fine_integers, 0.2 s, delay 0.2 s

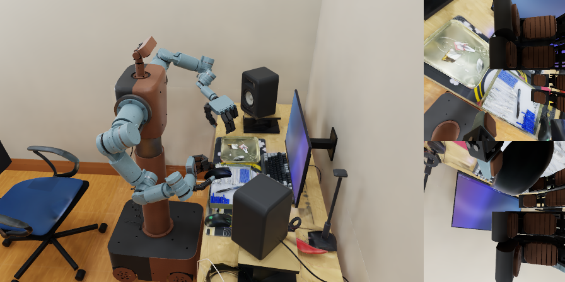R 364 -222 170, 99 11 -5, 10 -98 -19, 46, tips -67 -71 108, -88 -141 119, -55 -130 112, -14 -82 63, 5 -92 53. L 379 66 244, 3 7 -100, 86 -51 -1, 74, tips -75 68 112, -88 153 115, -64 164 113, -12 82 60, 8 92 54. Camera 495 -1561 1272, -9 82 -56, 99 10 0
36389,-22248,17008,-21312,888,-20073,4571,-6681,-7108,10781,-8805,-14051,11890,-5467,-12982,11233,-1415,-8202,6267,545,-9211,5333,37904,6638,24383,-26886,-15264,-939,7392,-7495,6755,11224,-8848,15290,11539,-6430,16371,11304,-1206,8195,6003,816,9215,5386

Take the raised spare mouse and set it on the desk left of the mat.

34655,-10626,18326,-19496,-1658,-18324,4293,-6684,-7118,10774,-8808,-14057,11891,-5471,-12993,11236,-1414,-8198,6256,543,-9188,5270,36777,1114,23840,-27731,-13796,-2899,7687,-7495,6755,11224,-8848,15290,11539,-6430,16371,11304,-1207,8210,6038,816,9213,5380
